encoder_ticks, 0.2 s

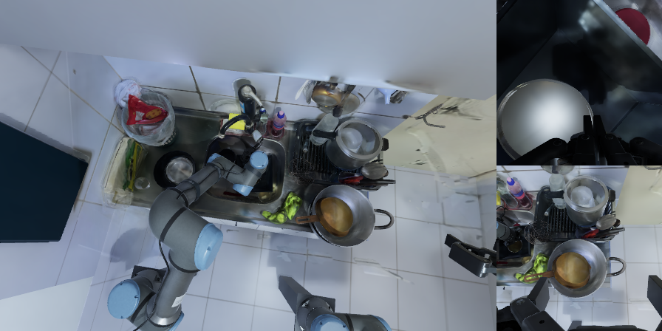R joints -85 -67 -65 -108 89 2, 323 -471 804, 49 2 -87, 4 -100 -1, 88. L joints -113 -139 -87 -37 93 -74, 620 -39 51, 14 -1 -99, 76 -64 11, 3. Camera 255 -40 1312, 29 4 -96, 15 -99 0
1075,1285,1307,814,3064,2067,88,758,468,1059,1632,3105,1206,3

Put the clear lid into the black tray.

1075,1285,1307,814,3064,2067,88,758,455,1060,1643,3105,1206,0
